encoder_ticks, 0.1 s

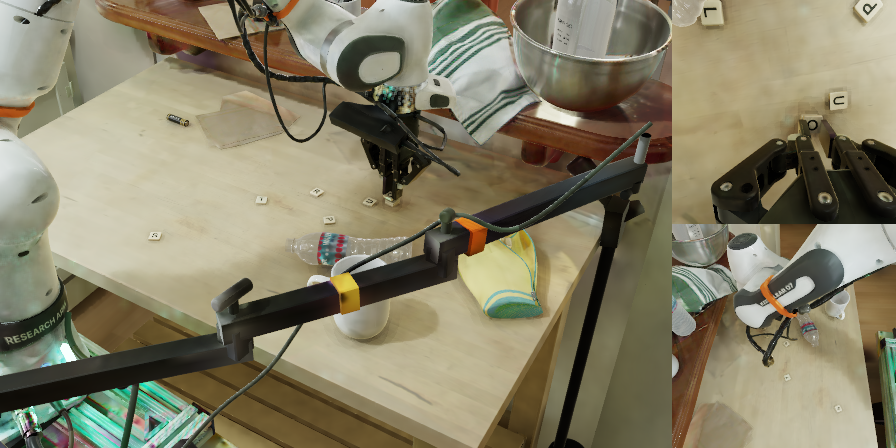R joints -10 30 -8 -110 7 139 -17, 594 -191 30, -1 1 -100, 10 99 1, 17. Camera -375 -796 811, 64 48 -60, 60 -80 0
1933,2387,1955,798,2123,3634,1853,17

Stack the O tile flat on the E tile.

1930,2395,1958,804,2123,3640,1848,0
